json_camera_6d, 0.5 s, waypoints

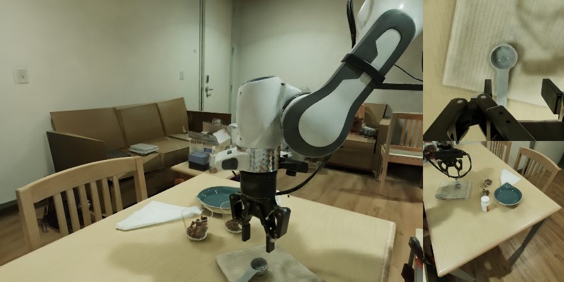R 100 218 632, 3 98 21, 69 13 -71, 60. Camera 459, 2 -97 -24
{"arm": {"position": [0.100, 0.218, 0.632], "rotation": [0.719, -0.164, 0.675, 0.694, 0.132, -0.708], "gripper": 0.060}}

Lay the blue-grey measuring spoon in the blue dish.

{"arm": {"position": [0.078, 0.240, 0.625], "rotation": [0.709, -0.160, 0.687, 0.705, 0.184, -0.685], "gripper": 0.060}}
